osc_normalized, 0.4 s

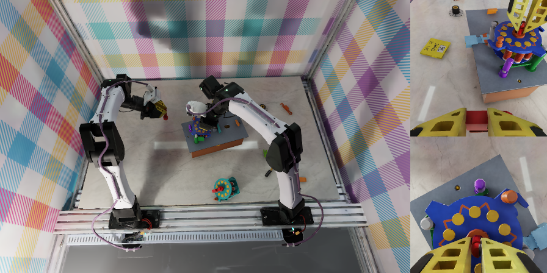R 341 24 176, 8 41 -91, 98 -20 0, 7. L 402 185 197, 6 -86 -51, -99 -10 5, 16. Camera -162 21 959, 49 -1 -87, -2 -100 -1

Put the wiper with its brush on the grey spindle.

[0.000, -0.018, 0.000, -0.016, 0.002, -0.002, 1.00, -0.037, -0.033, 0.049, -0.046, -0.007, -0.035, 1.00]
